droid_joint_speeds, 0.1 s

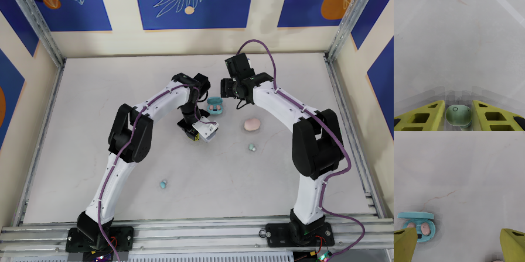R joints 25 110 87 -32 16 20, 474 -145 134, 63 -1 -78, -2 -100 0, 71. L joints -35 141 122 -74 18 103, 350 -6 24, -22 -23 -95, -68 73 -2, 20. Camera -179 -1 959, 51 0 -86, -2 -100 -2

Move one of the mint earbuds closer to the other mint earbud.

[0.00, 0.00, 0.00, 0.00, 0.00, 0.00, 0.23, -0.01, -0.01, -0.02, 0.01, 0.00, 0.00, 0.81]
